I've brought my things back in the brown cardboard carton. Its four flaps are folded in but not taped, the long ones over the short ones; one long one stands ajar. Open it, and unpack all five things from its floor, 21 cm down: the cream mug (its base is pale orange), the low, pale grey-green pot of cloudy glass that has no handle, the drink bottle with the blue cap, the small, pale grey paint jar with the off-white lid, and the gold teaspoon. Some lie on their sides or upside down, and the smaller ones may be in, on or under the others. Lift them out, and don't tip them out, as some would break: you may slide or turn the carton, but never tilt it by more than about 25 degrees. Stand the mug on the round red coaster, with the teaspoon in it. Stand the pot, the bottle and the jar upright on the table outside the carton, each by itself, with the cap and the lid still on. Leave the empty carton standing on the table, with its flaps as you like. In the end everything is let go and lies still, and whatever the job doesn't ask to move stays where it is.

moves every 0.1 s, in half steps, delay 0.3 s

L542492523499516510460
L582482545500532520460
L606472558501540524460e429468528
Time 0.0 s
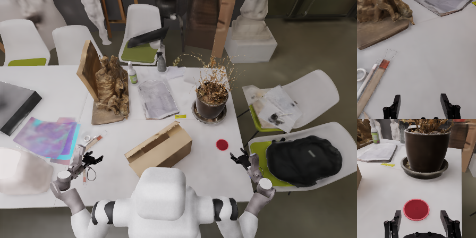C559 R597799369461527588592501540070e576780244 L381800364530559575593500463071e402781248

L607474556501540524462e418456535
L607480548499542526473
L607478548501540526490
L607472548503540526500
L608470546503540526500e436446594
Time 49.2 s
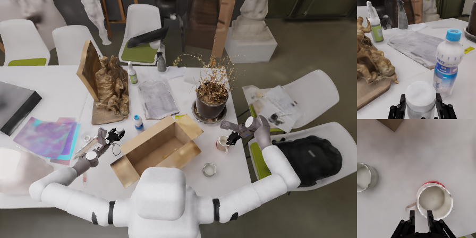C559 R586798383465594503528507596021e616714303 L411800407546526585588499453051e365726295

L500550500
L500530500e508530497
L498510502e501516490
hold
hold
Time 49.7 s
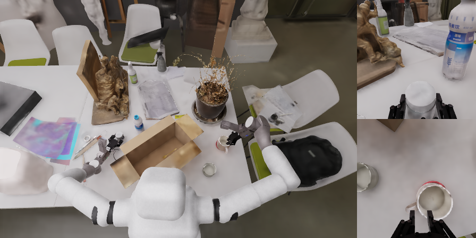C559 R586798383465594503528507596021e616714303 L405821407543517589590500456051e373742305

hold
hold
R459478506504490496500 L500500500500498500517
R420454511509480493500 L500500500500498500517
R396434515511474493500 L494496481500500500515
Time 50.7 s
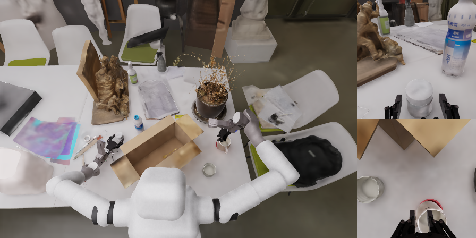C559 R567786384470595503512501599021e613709307 L403820402543517589590500457066e371742301

R394452493507474491500
R388466492505474489500
R385486487503474488500
R383498483501474488500
R388520480500472486500e417468561
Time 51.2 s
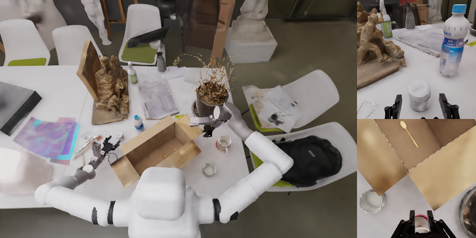C559 R543772384477597503493495600021e605700317 L400813397542517589590500457066e366736293

R392534480498472486500e407472560
R418564491498474486500
R434588501498474486500
R453610505495476487500
R459614506497476490500
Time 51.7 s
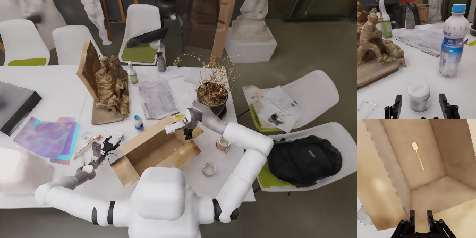C559 R515775380488599500470496595021e586694331 L400813397542517589590500457066e366736293

R467616504499476492500
R468618501499476492500
R470618499501476494500
R470620497502476496500
R483574492500486498500
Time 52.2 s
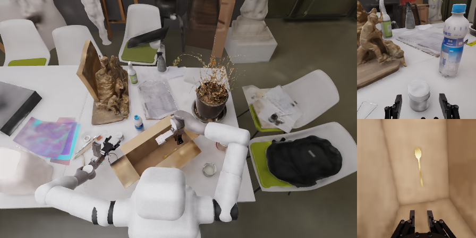C559 R505800383497600499449500586021e569703342 L400813397542517589590500457066e366736293

R495530491
hold
hold
hold
hold
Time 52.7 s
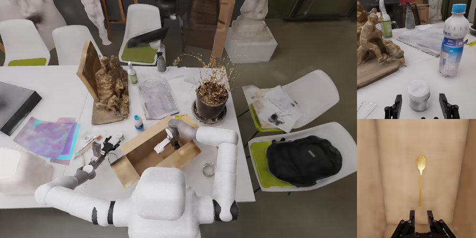C559 R500818382500600500439500579021e561713346 L400813397542517589590500457066e366736293

R498526500
R498550502
R500558496
R500552496
R500530496
R502512498
hold
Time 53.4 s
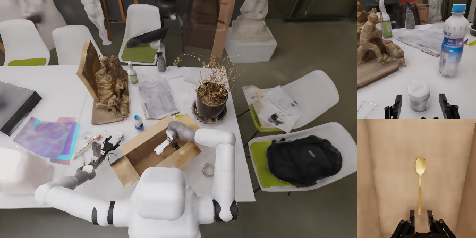C559 R500826383500600500439500579021e559717346 L400813397542517589590500457066e366736293

hold
R500504500
R500508500
R500510498
R500508498
R500508500
R500510500
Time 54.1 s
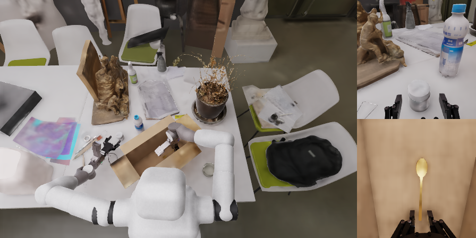C559 R500829383500600500439500579021e558719346 L400813397542517589590500457066e366736293

R500510500
R500500500
R500500500
R500498498
R500496498
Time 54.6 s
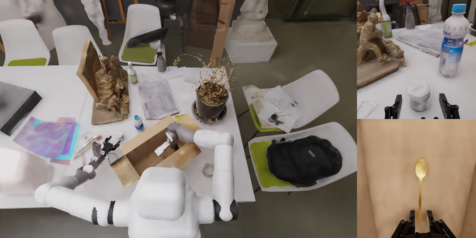C559 R500830383500600500439500579021e558720346 L400813397542517589590500457066e366736293

R500496498
R500496500
R502500500
R502502500
R500504502500500500492
R500504500500500500492
R502504500500500500490
R502504500500500500495
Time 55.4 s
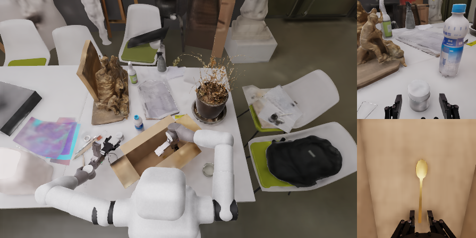C559 R500830383500600500439500579020e558720346 L400813397542517589590500457066e366736293

R500504498500500500489
R500502500500500500491
hold
hold
hold
